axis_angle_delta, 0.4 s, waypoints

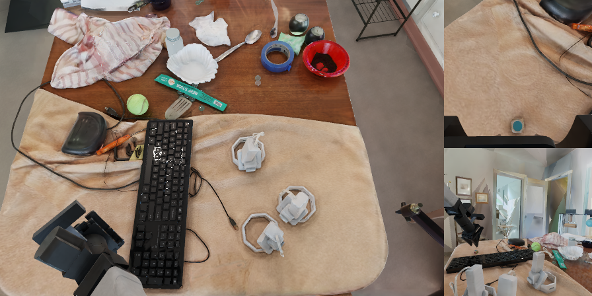R 318 239 66, 59 29 -75, 42 -91 -2, 44. Camera 155 -3 767, 38 -14 -91, -35 -94 0

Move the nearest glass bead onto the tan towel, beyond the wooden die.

position: -2.9 -1.6 2.9; rotation: -0.53 0.84 -0.15 2.7
